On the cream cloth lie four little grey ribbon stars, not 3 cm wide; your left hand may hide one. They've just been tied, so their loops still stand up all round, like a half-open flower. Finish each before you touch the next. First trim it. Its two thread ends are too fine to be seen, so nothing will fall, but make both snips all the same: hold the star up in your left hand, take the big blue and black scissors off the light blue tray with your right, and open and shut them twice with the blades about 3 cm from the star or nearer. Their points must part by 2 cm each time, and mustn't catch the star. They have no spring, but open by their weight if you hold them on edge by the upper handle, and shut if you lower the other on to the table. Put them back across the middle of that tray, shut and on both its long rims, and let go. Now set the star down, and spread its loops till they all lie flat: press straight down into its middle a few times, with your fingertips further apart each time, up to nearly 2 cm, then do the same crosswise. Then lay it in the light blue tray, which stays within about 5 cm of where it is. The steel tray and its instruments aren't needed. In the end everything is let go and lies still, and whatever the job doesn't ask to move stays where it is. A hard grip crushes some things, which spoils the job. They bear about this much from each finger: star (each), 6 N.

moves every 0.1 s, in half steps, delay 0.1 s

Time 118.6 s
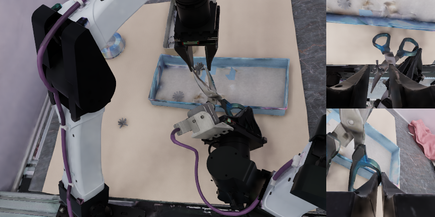C557 R507655339509506599577437497007 L487637356497600498599503486028

R512486500496496482494
R506490501497498490494
R506492501497498494494
R500500500500500500494
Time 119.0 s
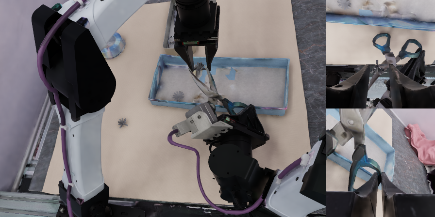C557 R508654339507507599572431499007 L487637356497600498599503486028

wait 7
R494506501501502508494
R486512502502504516494
R478516503503506524494
R472518504506508529494
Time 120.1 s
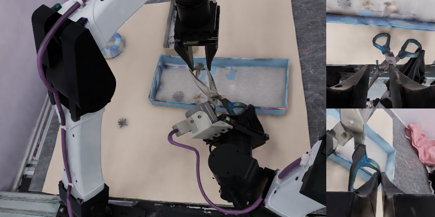C557 R507654340507507599574433499007 L487637356497600498599503486028

R470518504506510531494
R470518500506510533494
R472514500506510528494
R473510497505510524494
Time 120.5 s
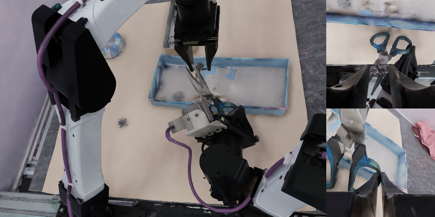C557 R502656341508506600582443497007 L487637356497600498599503486028

R477506497502510516494
R479502497502508512494
R485500496501508508494
R487500496501506508494
